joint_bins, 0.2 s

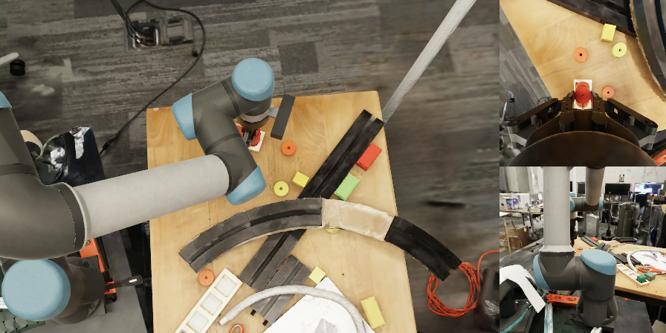R joints -166 -73 110 -127 -90 46, 487 264 79, 0 0 -100, -52 -86 0, 34. Camera 394 -101 1181, 6 25 -97, 98 -22 0

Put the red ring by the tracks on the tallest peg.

128 128 128 127 128 128 0
